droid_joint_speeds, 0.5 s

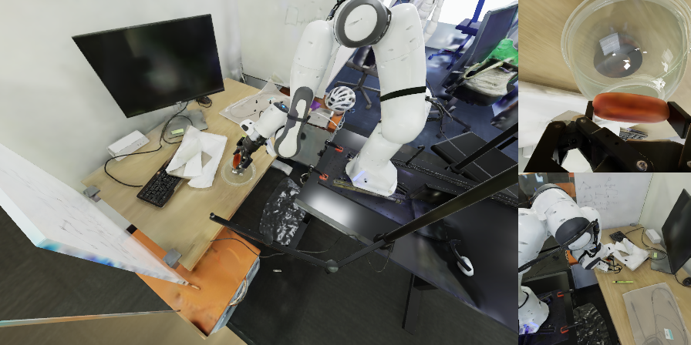R joints -2 37 24 -140 -9 206 -24, 520 285 84, 41 42 -81, -71 70 0, 84. Camera 119 695 801, 31 -48 -82, -83 -55 0

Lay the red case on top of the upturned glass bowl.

[-0.01, -0.01, 0.01, 0.00, 0.00, -0.01, 0.00, 0.00]
